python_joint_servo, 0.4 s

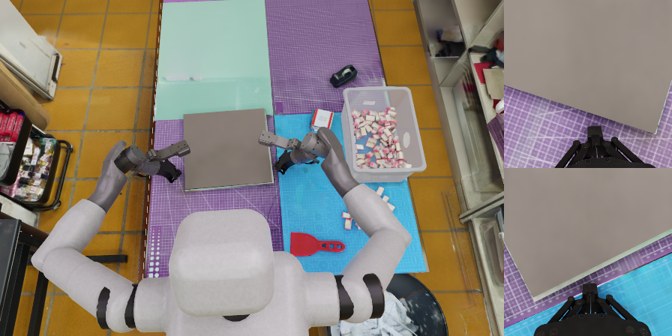R joints 36 34 -46 -80 -4 43 60, 474 -127 15, 16 41 -90, 93 -37 0, 0. L joints -40 51 55 -84 -17 39 -51, 461 220 12, 19 -40 -90, -90 -43 0, 0. Camera -47 -38 1233, 39 0 -92, -4 -100 -2
right.servo_j([0.632, 0.585, -0.799, -1.388, -0.070, 0.754, 1.040])
right.gripper.move(0.000)
left.servo_j([-0.701, 0.887, 0.963, -1.463, -0.296, 0.675, -0.898])
left.gripper.move(0.000)

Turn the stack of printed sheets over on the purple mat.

right.servo_j([0.641, 0.586, -0.803, -1.371, -0.066, 0.744, 1.045])
left.servo_j([-0.708, 0.888, 0.966, -1.446, -0.293, 0.670, -0.905])
